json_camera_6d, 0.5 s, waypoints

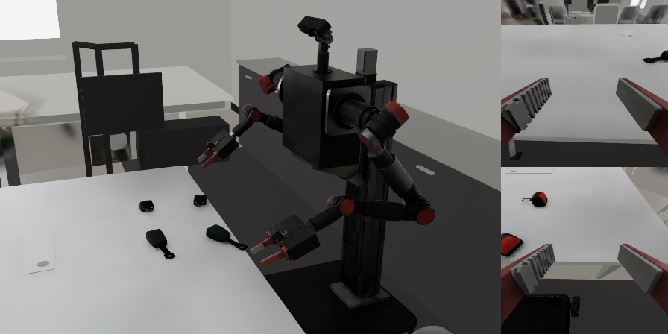R -197 -20 2269, -74 67 -6, -36 -32 88, 70. L 26 253 1548, -86 47 -18, -36 -32 88, 70. Base. Camera 855, 0 -94 -34
{"right": {"position": [-0.197, -0.020, 2.269], "rotation": [-0.565, -0.674, -0.476, -0.360, -0.318, 0.877], "gripper": 0.070}, "left": {"position": [0.026, 0.253, 1.548], "rotation": [-0.352, -0.824, -0.444, -0.360, -0.318, 0.877], "gripper": 0.070}, "base": [0.000, 0.000, 0.000]}

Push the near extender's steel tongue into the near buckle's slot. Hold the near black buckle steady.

{"right": {"position": [-0.197, -0.020, 2.269], "rotation": [-0.565, -0.674, -0.476, -0.360, -0.318, 0.877], "gripper": 0.070}, "left": {"position": [0.026, 0.253, 1.548], "rotation": [-0.352, -0.825, -0.443, -0.359, -0.318, 0.877], "gripper": 0.070}, "base": [0.024, 0.000, 0.000]}
